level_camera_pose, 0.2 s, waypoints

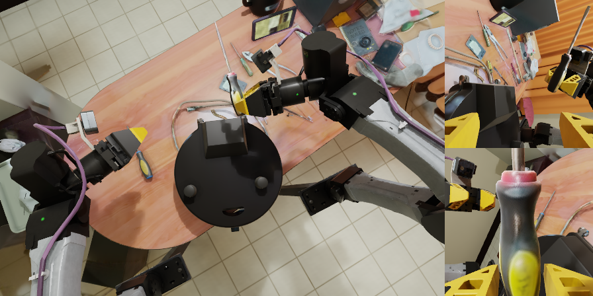R 44 507 197, -94 33 -10, 21 77 61, 30. L -183 508 122, 68 28 68, 42 -91 -6, 59. Camera 775, 0 98 18, 100 0 0
R511627299406533490521577561030 L454627281568528568542409494059

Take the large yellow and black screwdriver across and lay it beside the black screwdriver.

R503625295405519476502582557000 L459623283577515562535409478065
